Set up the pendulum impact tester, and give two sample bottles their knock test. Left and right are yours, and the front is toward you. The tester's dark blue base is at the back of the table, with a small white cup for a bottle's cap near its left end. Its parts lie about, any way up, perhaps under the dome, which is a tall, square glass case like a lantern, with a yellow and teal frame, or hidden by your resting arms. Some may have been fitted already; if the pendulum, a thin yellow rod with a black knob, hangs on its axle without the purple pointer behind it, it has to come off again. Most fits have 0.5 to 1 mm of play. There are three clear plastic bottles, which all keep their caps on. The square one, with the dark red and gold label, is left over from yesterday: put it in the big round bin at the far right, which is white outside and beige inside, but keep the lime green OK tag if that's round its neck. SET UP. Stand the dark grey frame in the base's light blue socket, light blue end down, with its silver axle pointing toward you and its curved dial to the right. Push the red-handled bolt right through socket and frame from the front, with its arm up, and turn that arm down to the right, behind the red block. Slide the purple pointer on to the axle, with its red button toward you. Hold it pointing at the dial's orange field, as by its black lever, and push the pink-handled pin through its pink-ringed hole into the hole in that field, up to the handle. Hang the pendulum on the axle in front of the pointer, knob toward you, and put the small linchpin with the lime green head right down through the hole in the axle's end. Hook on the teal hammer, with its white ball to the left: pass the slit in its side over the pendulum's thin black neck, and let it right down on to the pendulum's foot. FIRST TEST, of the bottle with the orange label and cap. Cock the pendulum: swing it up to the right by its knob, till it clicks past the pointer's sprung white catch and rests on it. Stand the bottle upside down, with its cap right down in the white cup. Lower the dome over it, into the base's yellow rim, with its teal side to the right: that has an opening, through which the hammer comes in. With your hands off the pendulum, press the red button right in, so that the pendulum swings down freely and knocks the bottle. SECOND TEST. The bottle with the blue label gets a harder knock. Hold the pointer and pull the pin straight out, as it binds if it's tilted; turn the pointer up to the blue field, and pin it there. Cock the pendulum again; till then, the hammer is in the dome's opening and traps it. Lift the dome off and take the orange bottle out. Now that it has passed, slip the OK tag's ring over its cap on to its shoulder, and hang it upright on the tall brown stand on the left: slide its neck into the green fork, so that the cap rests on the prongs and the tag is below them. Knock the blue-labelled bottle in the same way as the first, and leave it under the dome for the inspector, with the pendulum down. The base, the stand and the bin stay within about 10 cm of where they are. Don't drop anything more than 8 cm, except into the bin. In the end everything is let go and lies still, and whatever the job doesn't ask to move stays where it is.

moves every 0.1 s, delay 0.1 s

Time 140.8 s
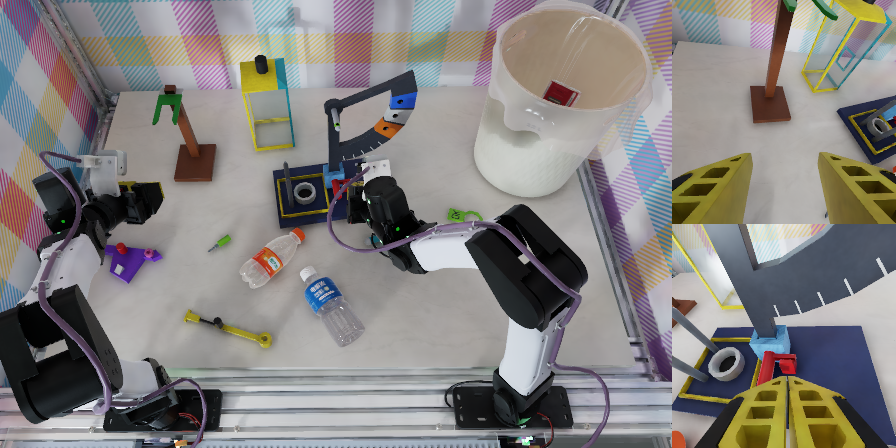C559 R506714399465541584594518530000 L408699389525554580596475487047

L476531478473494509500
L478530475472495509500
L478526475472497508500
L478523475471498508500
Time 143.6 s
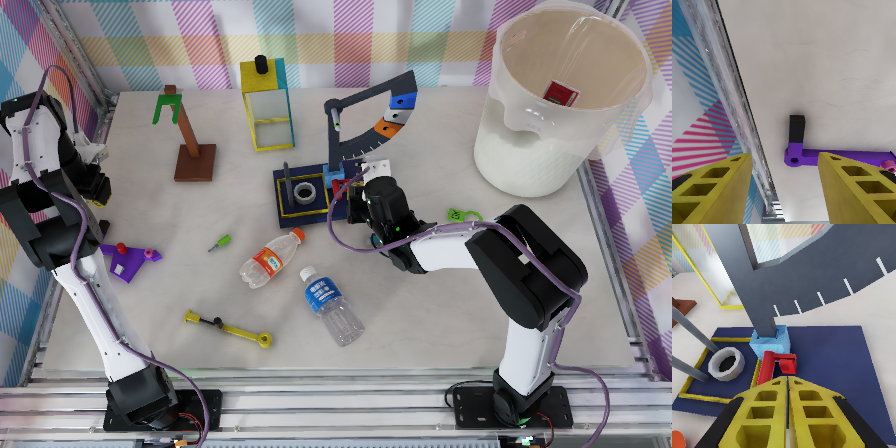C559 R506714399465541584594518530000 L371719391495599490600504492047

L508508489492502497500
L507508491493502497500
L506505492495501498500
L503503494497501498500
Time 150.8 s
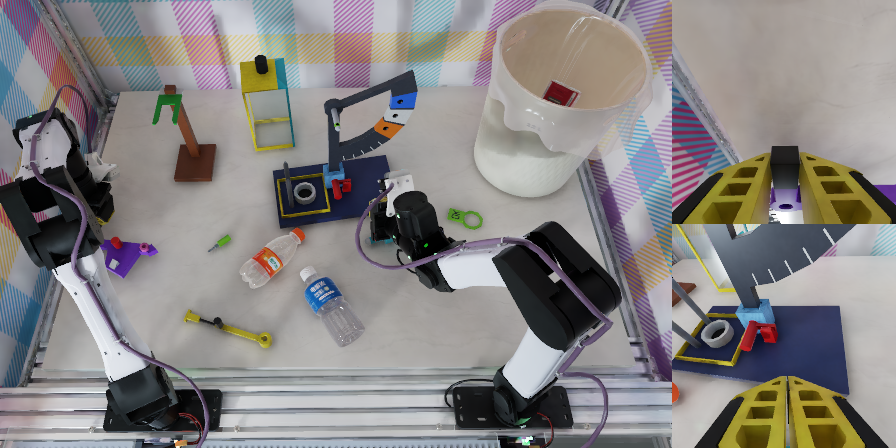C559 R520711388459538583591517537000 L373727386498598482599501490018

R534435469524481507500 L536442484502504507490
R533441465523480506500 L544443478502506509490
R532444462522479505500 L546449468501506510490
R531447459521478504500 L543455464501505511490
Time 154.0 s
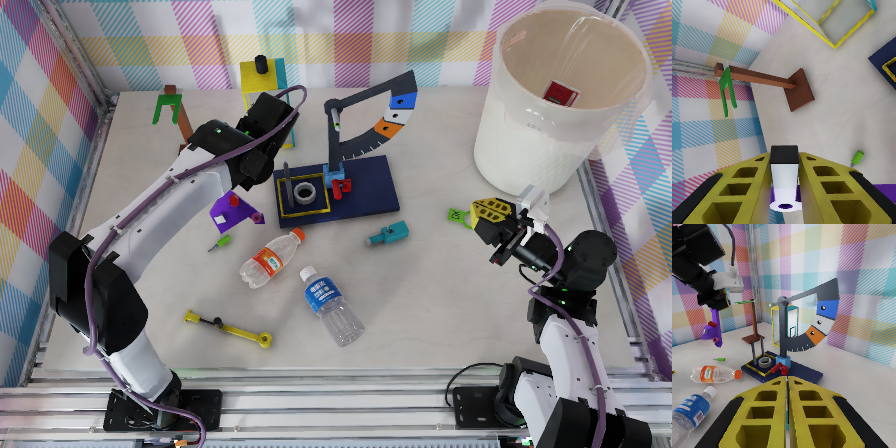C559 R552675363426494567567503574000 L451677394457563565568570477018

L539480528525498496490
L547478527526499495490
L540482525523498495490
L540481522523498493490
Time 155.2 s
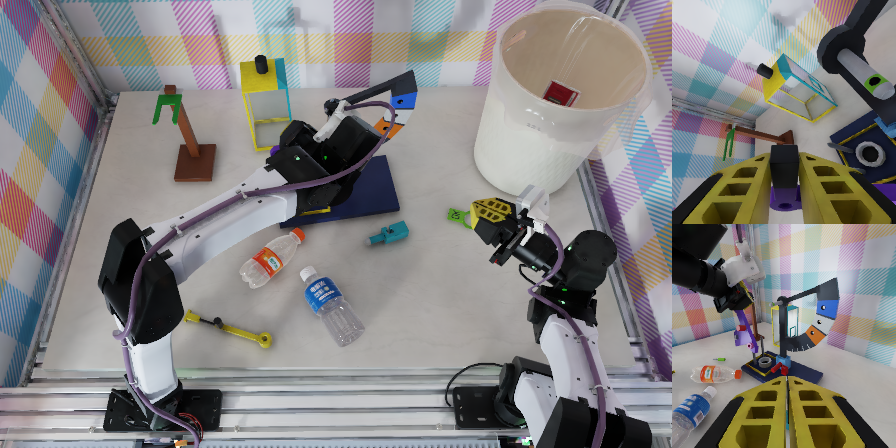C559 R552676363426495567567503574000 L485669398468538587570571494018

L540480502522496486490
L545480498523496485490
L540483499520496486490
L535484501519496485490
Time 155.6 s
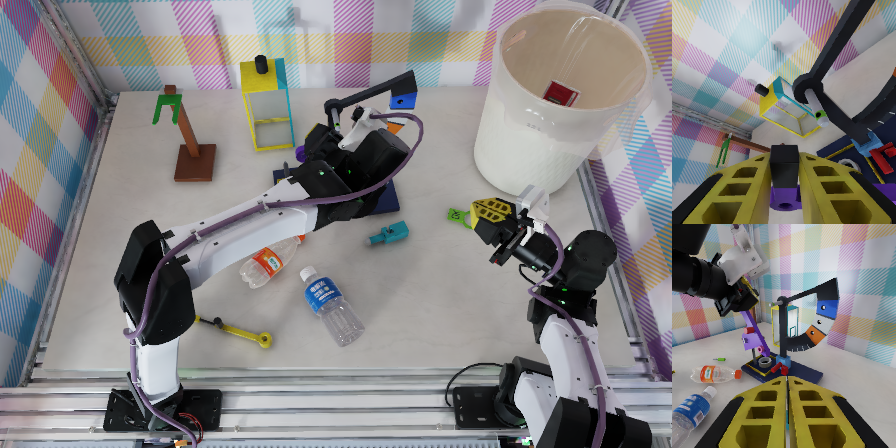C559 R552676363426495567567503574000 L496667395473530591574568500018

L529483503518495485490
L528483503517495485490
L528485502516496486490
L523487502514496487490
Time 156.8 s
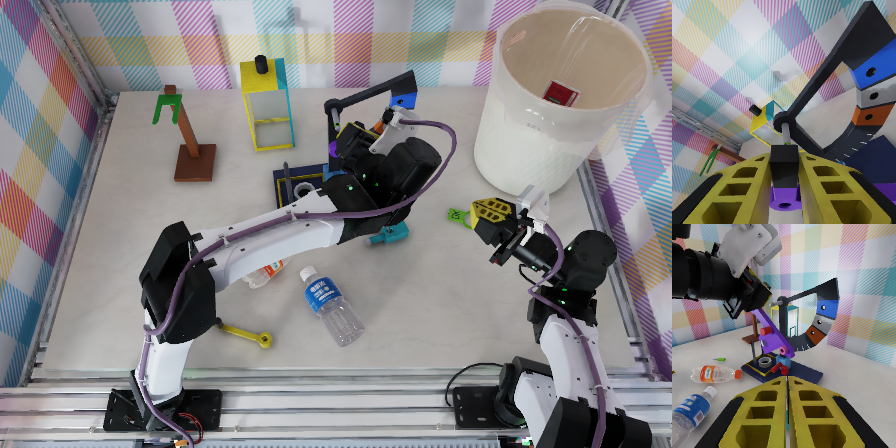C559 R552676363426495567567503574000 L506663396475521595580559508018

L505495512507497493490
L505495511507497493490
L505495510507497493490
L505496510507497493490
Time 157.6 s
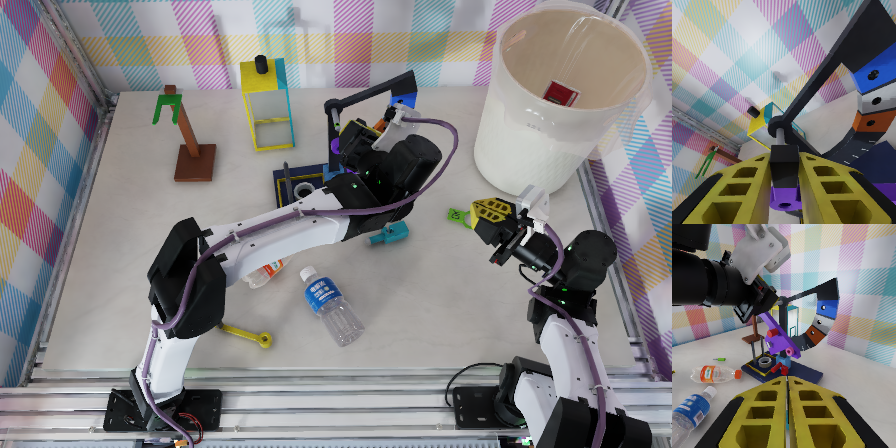C559 R552676363426495567567503574000 L507664399474518595581557511018

L501492501504499495490
L500496500502500497490
L501498500
hold
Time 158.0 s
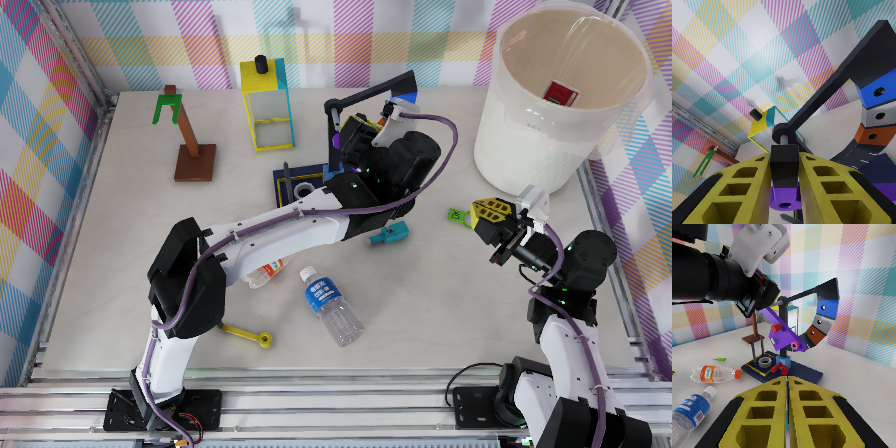C559 R552676363426495567567503574000 L508662399473516595583553515018

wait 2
L499502502
L498502505499500502490
L498502505
L498502507
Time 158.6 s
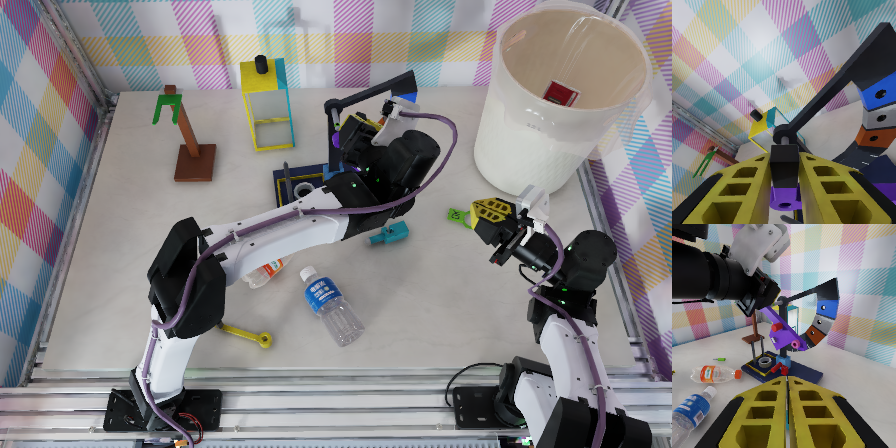C559 R552676363426495567567503574000 L507662400473516595583554515018

L500502508
L501502510
L503502509
L504503507
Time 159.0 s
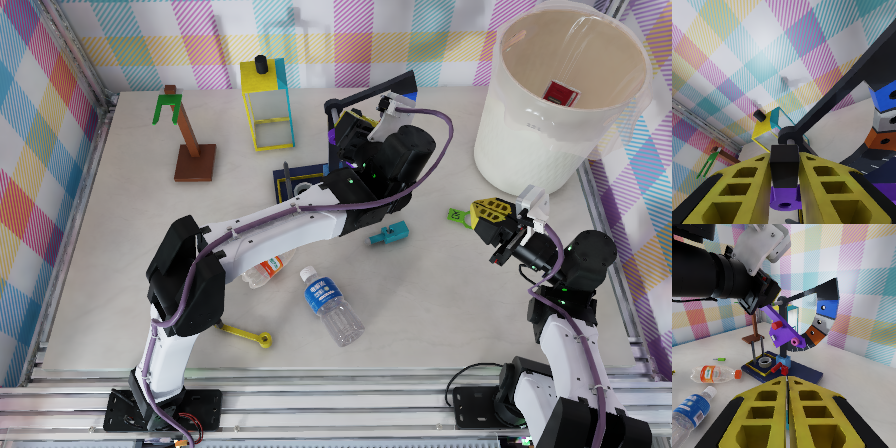C559 R552676363426495567567503574000 L505661402471515594582555516018

L506503505
L507504504499503499490
L507504503499503499490
L507504503499503499490
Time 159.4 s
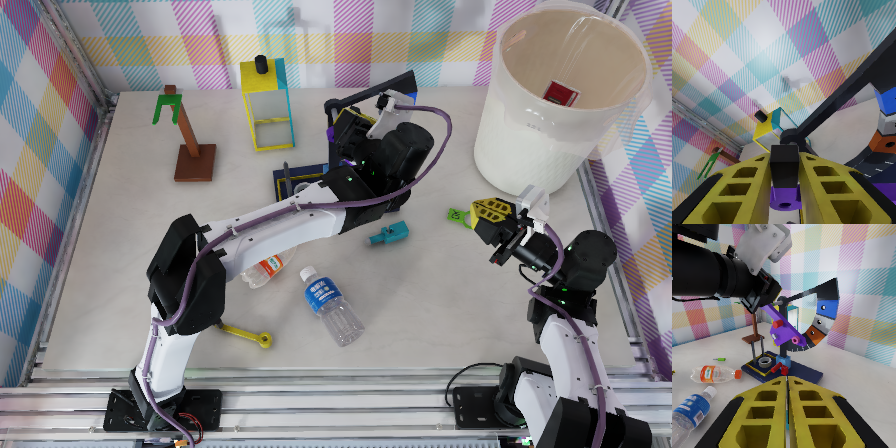C559 R552676363426495567567503574000 L505661403471515594582555516018

L506504503
L504502502
L502501501
hold
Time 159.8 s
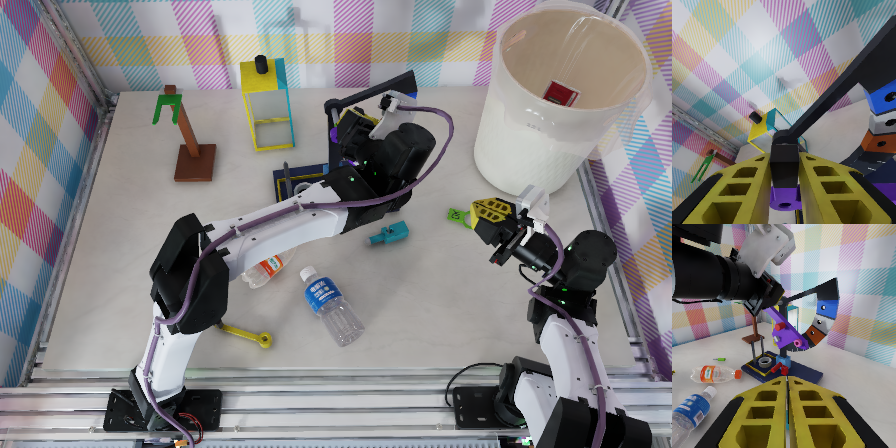C559 R552676363426495567567503574000 L507662403473516595583555514018

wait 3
L499499502
L499499505
L498499507
L499500508
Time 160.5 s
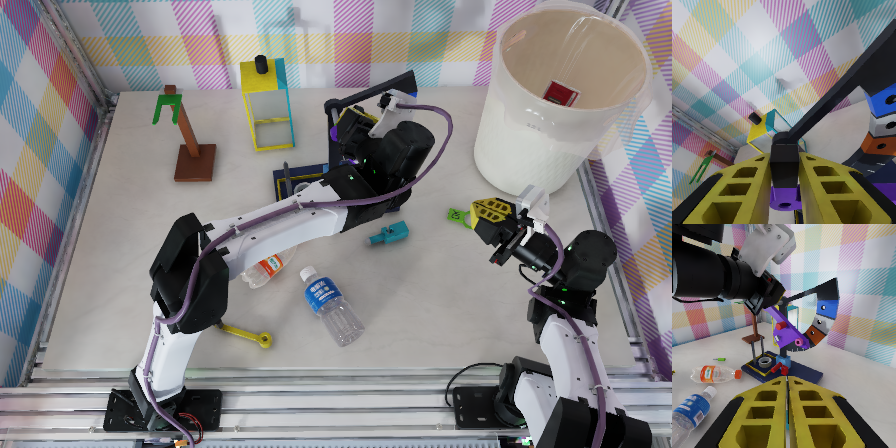C559 R552676363426495567567503574000 L506662404473516595583553514018

L500501505
L500501503
hold
hold
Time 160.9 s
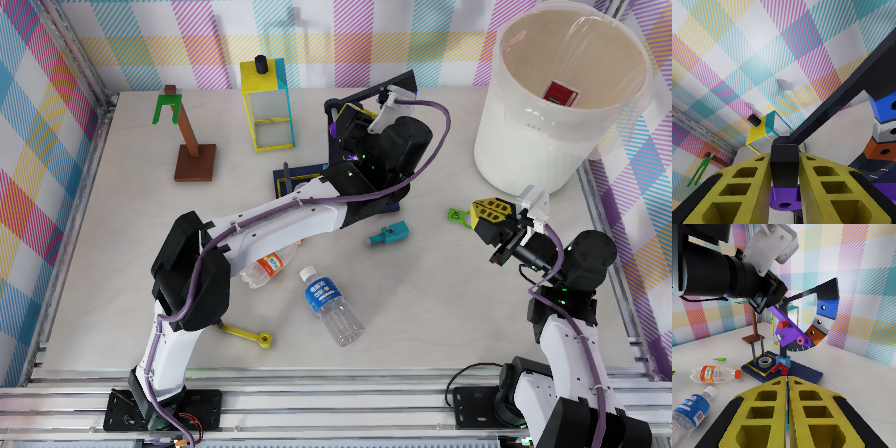C559 R552676363426495567567503574000 L506662406473516595583554514018

hold
L499501506
L498501511
L497501515
L497500517
L498500515
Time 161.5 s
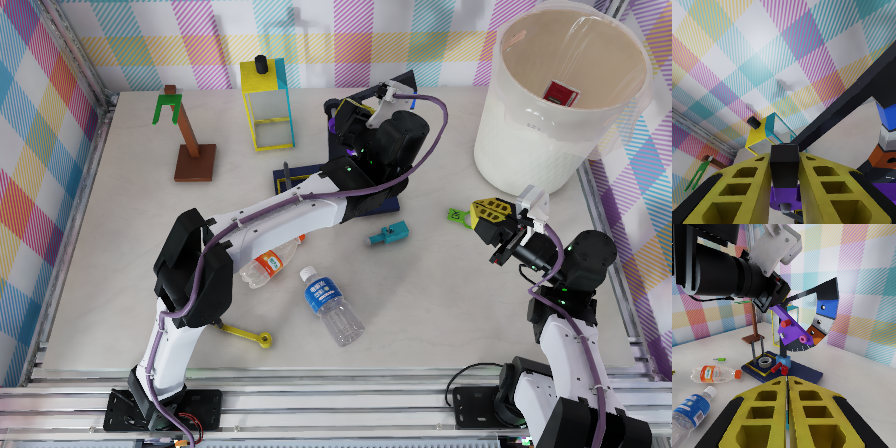C559 R552676363426495567567503574000 L505662410473516595583554515018

L499500513
L499500511
L500500507
L499500506
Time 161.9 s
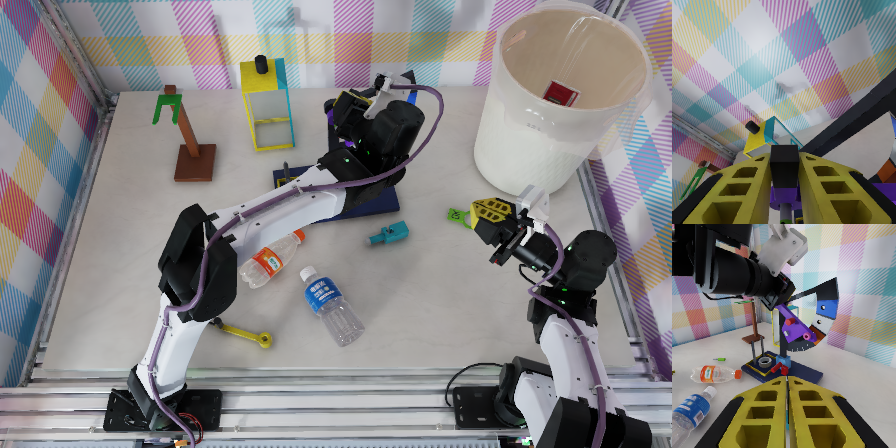C559 R552676363426495567567503574000 L505662414473516595583554514018

L499500507
L499500508
L498500509
L499500506
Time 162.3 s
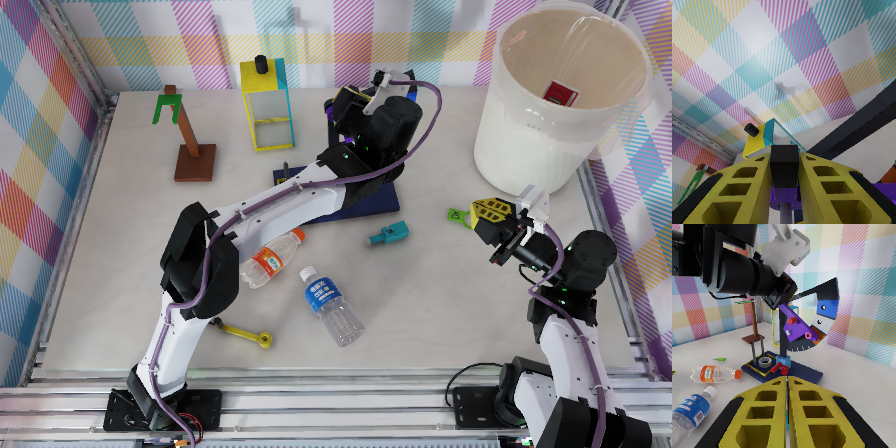C559 R552676363426495567567503574000 L504662416473516595583554514018

L500500503
L500500502
L500500502
L500500502
L499500502
L499500502
L500500502
L500500502
L500500502
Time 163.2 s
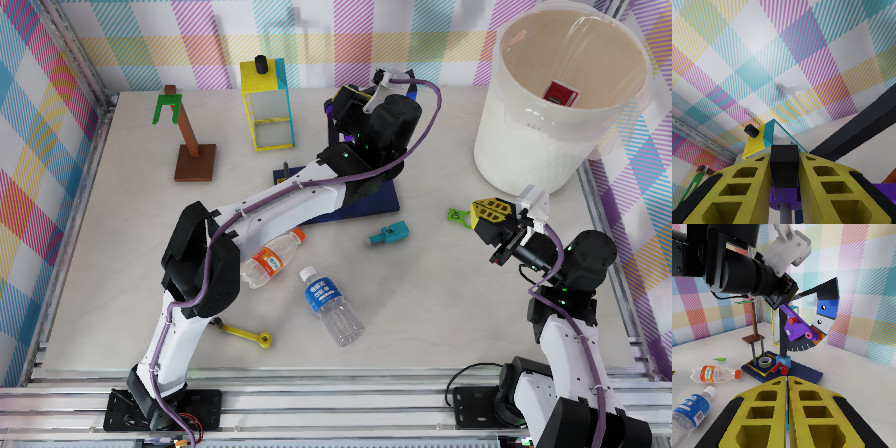C559 R552676363426495567567503574000 L504662416473516595583555514018

hold
L499500502
L499500502
R503502503498504500540 L499500502
R507504505496507501540 L499500502
R515507508493513502528 L499500502
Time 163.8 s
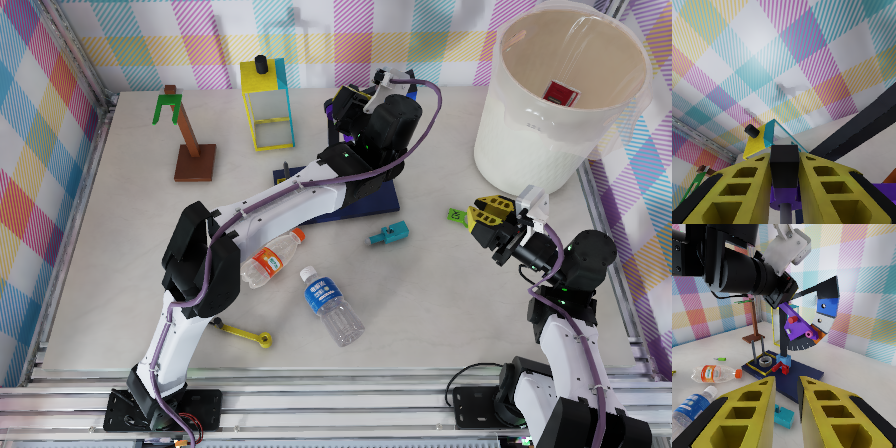C559 R552677363426496568567506574039 L504662416473516595582555514018

R522508512492518502505 L499500502
R527512513489522502500
R532516513487525501500 L499500502
R534519510486526501500 L499500502
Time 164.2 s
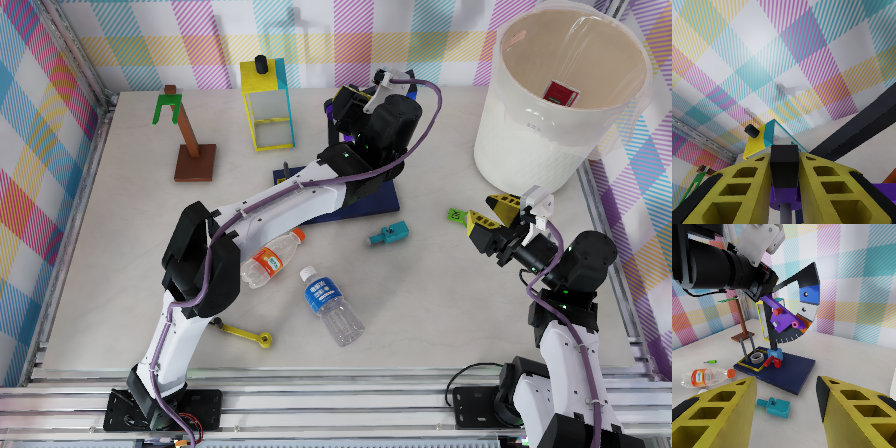C559 R557680365438502578577516561043 L504662416473516595582555514018

R535520508486526500500 L499500502
R535521505486525499500
R536522502486525498500
R536523498485525497500
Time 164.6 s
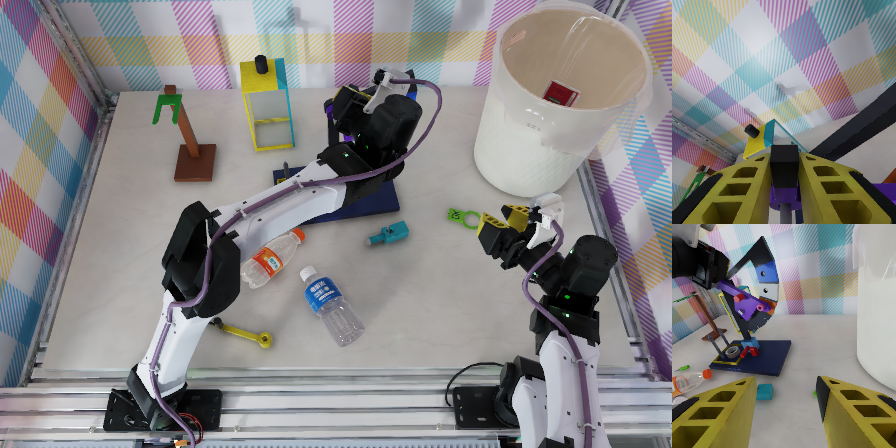C559 R565688366456515589588525539043 L504662416473516595582555514018

R535522494485525496500
R535523491485524495500
R536522490485523494500
R536522489485523493500
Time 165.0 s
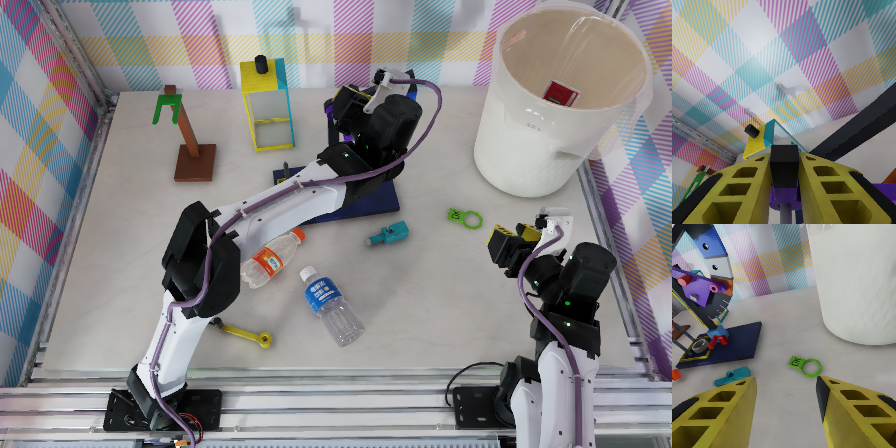C559 R573697363476531592595529515043 L504662416473516595582555514018

R536521489485522492500
R536521490485521491500
R537520492485521490500
R538521495485521490500
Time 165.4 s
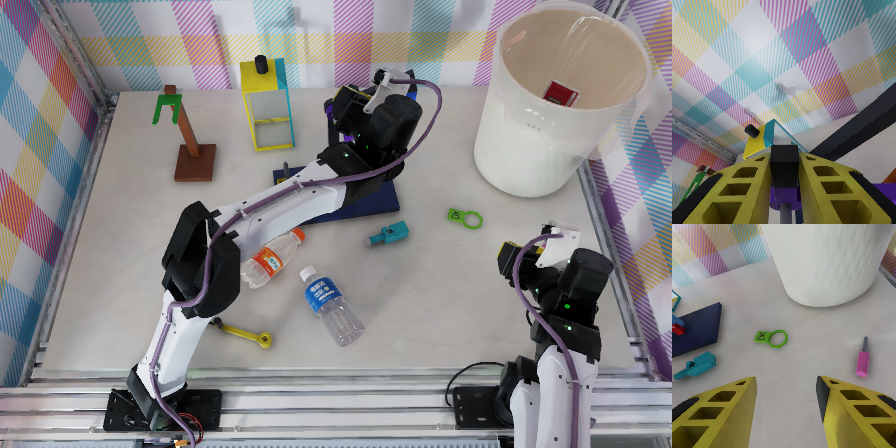C559 R581708359495549587596526491043 L504662416473516595582555514018

R539521498485520489500
R531509501492515490500
R528504505495513490500
R525500510498511490500
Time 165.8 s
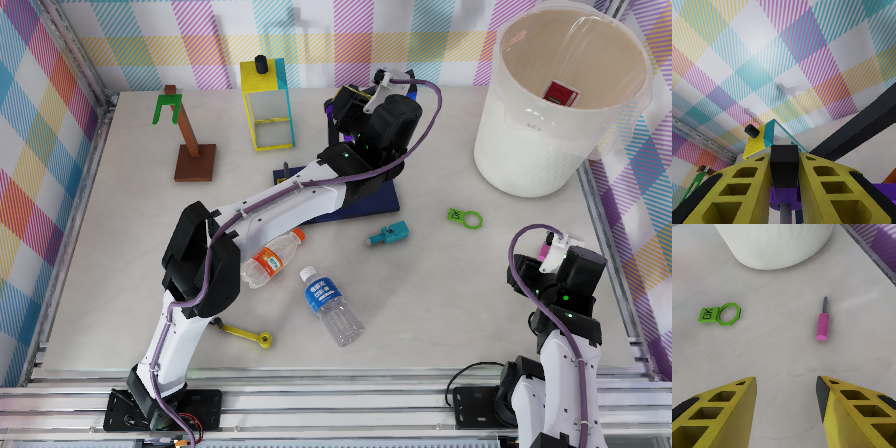C559 R589719356510566575594517472043 L504662416473516595582555514018

R524500513499510490500
R522499514500509491500
R519490515504507492500
R517486516506506492500
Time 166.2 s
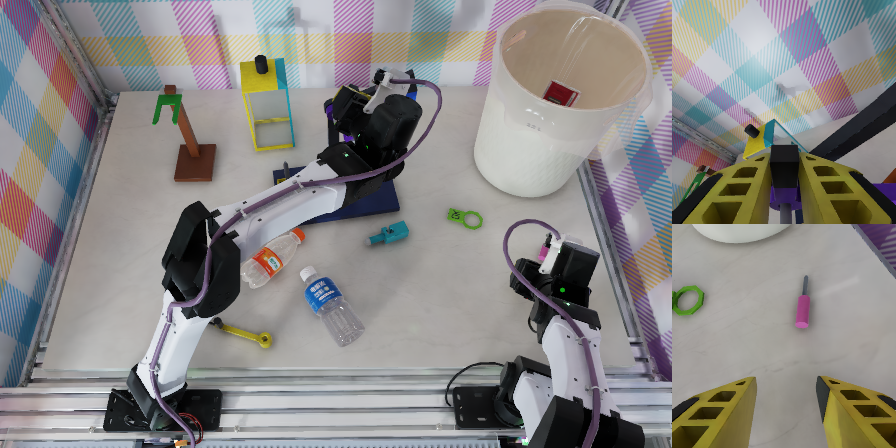C559 R593725356518573566593509465043 L504662416473516595582555514018

R515486517507506492500
R514489516506506493500
R513490515505505494500
R514490515505506494500
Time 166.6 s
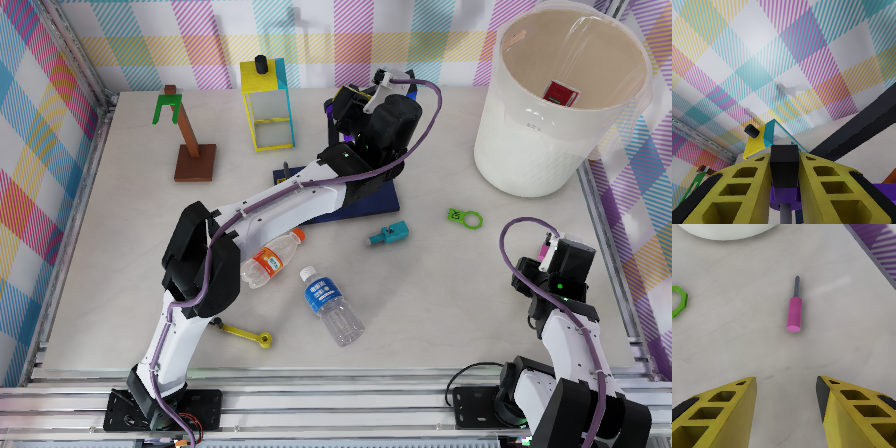C559 R595727357522573564593506463043 L504662416473516595582555514018

R513491514505505494500
R512489515506505494500
R511486515507504495500
R510485514507504495500
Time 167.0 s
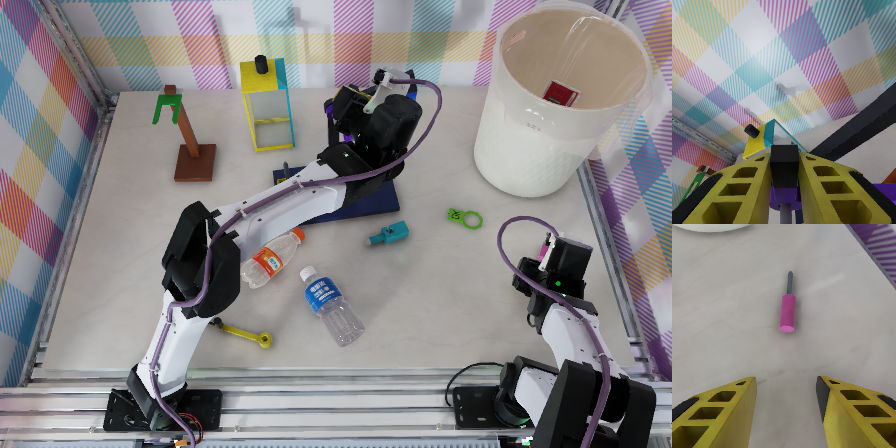C559 R596729357524574562592503461043 L504662416473516595582555514018

R509484513507503496500
R508484512507503496500
R508485512507503496500
R508485512507503496500
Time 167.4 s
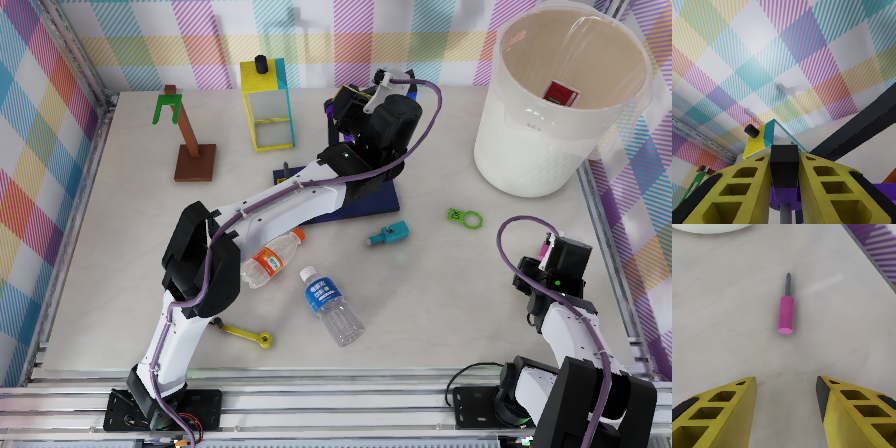C559 R597729358525574563592503460043 L504662416473516595582555514018

R507486511506502497500
R505489509505501498500
R503491506503501498500
R502494504
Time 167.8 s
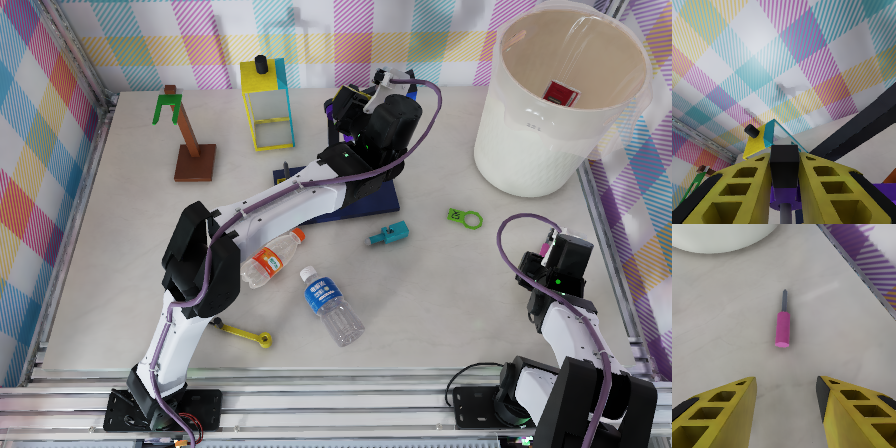C559 R598726360528570566591502458043 L504662416473516595582555514018

R501497502
hold
hold
hold
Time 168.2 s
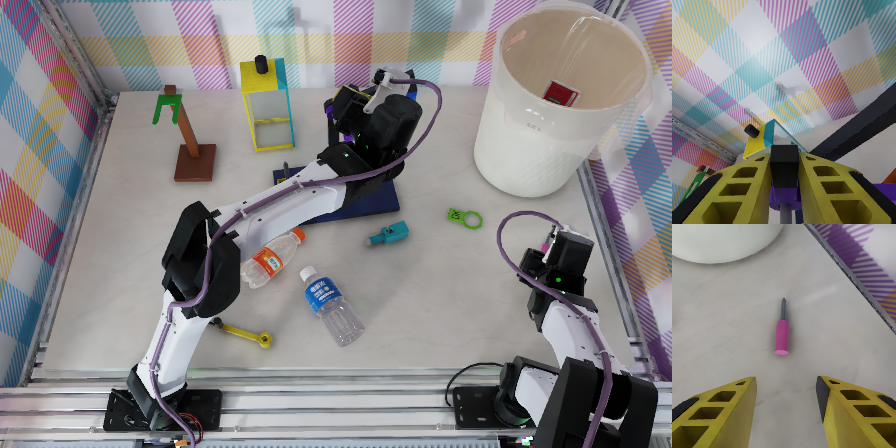C559 R598725361529569566591502458043 L504662416473516595582555514018

hold
R501506506499501501500
R502512513498503502500
R504515518498504502500
R505512518500504501500
R506504515503504500500
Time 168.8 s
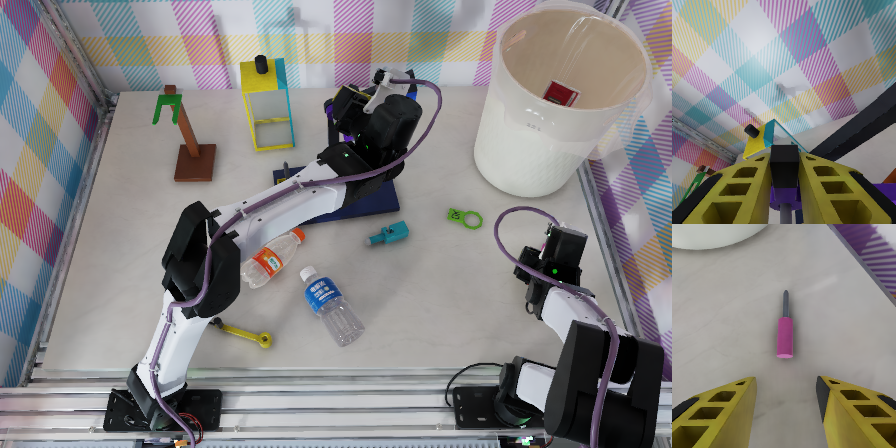C559 R599731364529574561590502456043 L504662416473516595582555514018

R506502513504502499500
R505503511503501499500
R504505509
R504503506
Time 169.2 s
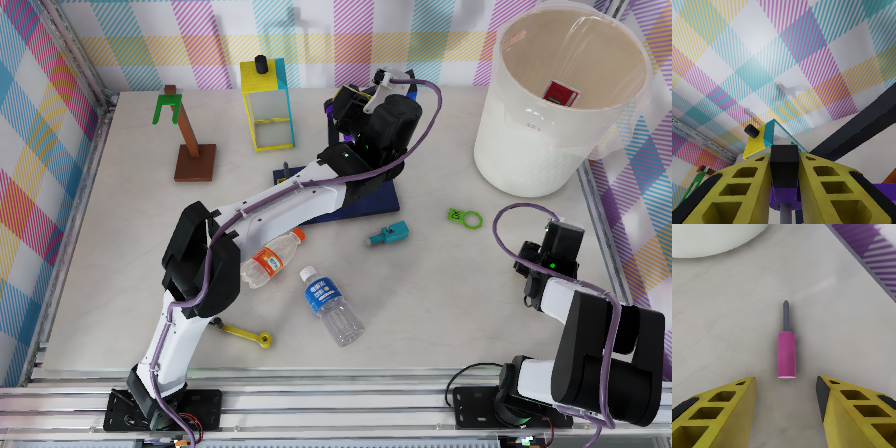C559 R600733368530572562589502454043 L504662416473516595582555514018

R504503505
R504504505
R504507505
R504507505
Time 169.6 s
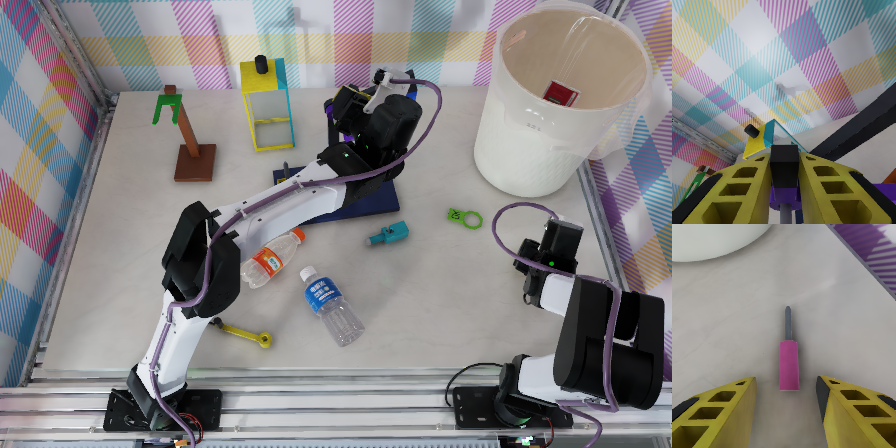C559 R601734370530572563589502454043 L504662416473516595582555514018

R503504504
R502501502
hold
R502501499
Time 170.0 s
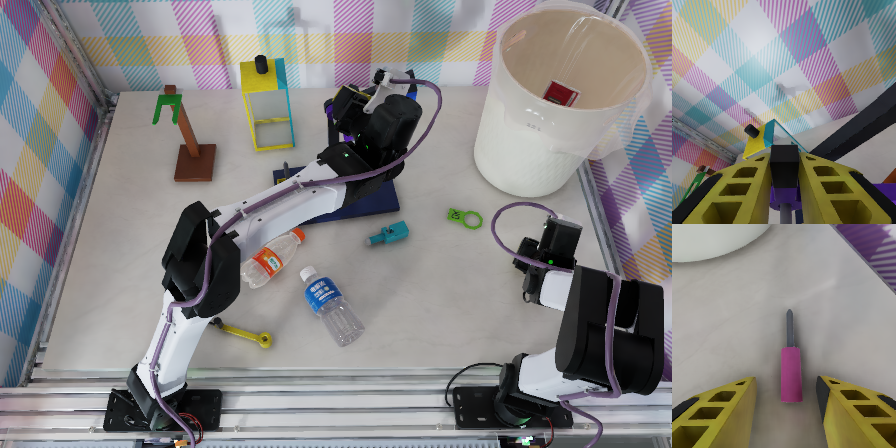C559 R601734371530571563589502454043 L504662416473516595582555514018

R501502499
R501502499
R501502498
R501502498
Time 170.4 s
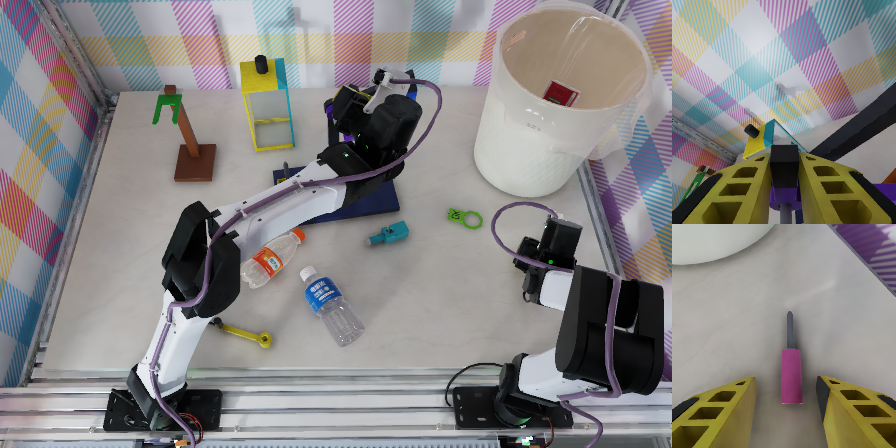C559 R601734371531571563589502454043 L504662416473516595582555514018

R501502498
R500502499
R499502499
R499502499
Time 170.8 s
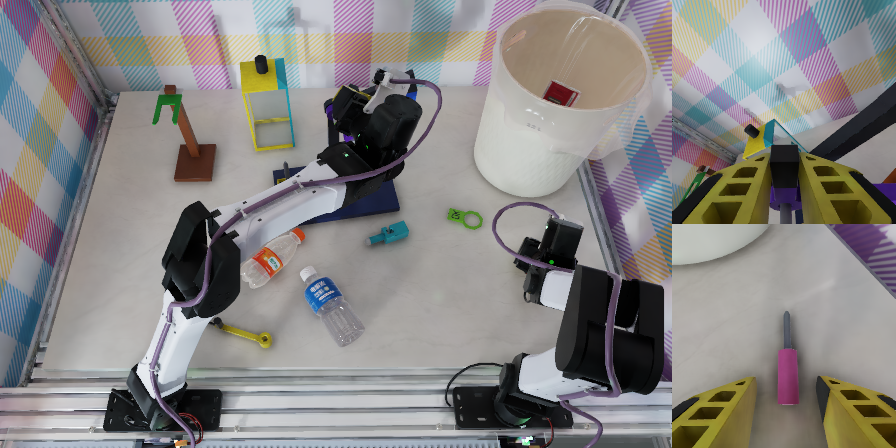C559 R602735371531571563589502454043 L504662416473516595582555514018

hold
hold
R498501499499500500460
R498501499499500500460
R499501499499500500480
